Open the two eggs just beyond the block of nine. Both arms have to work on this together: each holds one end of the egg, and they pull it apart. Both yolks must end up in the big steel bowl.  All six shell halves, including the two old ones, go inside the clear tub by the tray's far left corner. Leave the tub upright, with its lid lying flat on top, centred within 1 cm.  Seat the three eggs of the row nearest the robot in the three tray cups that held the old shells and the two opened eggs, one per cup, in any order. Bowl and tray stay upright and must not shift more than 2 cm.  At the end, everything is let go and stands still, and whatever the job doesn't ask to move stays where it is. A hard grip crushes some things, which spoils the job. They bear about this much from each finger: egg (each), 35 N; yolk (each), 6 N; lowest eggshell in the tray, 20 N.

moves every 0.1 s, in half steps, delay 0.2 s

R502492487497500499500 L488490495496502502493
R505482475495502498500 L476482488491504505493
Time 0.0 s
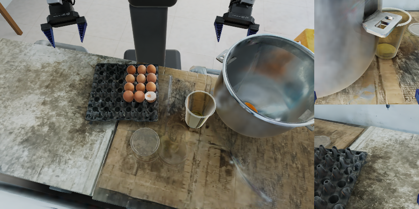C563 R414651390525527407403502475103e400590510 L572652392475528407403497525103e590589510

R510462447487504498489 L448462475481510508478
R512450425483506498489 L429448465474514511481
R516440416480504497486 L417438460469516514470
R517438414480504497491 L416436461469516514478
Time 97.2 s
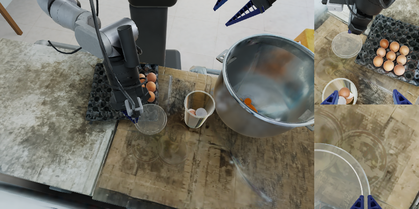C563 R484661315517587453406500466006e426600389 L538590356429564471462499592058e612573426

R539470509
R515486503
R507494501
hold
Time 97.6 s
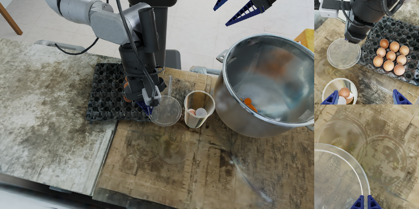C563 R495654318518586453406500465006e432597387 L538590356429564471462499592058e612573426

hold
R514500501e511502499
R551504507e543506500
R595510517e579512503
R621514531e600512510
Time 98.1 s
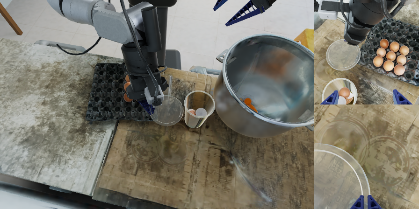C563 R499655319517586452406500465006e438597387 L538590356429564471462499592058e612573426

R620518542e603512518
R598516543e587508522
R562510530503500501495e554504516
R522502511e523500506
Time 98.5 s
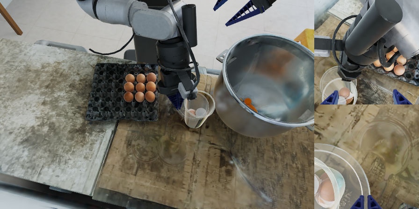C563 R523659327518586453406500465006e455599389 L538590356429564471462499592058e612573426

hold
hold
hold
hold
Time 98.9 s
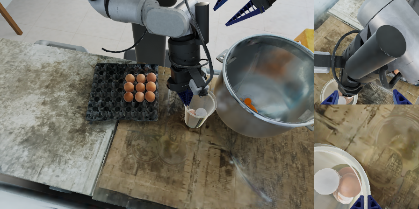C563 R526659328517587453406500465006e460600391 L538590356429564471462499592058e612573426

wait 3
R500504500
R500510500
R500512500
R498512501e492490493
R501508502500498500514e492488493
R496500497498498501511
R501500502500500500507
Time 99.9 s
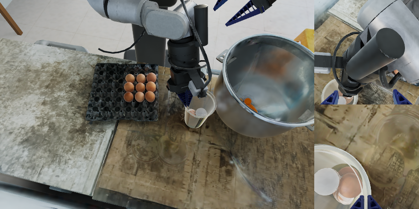C563 R526661328518587454406500465007e460599390 L538590356429564471462499592058e612573426

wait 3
R500496500
R500488500
R499472507
R499458514
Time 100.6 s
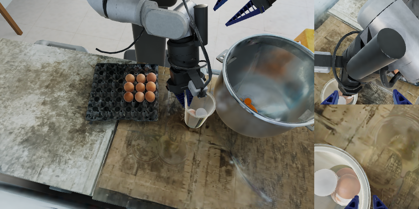C563 R526660328517587453406500465016e459598390 L538590356429564471462499592058e612573426

R500444530499498498509e475466484
R498436542499498498509e470460482
R495430541496498502522
R498432542498498501518
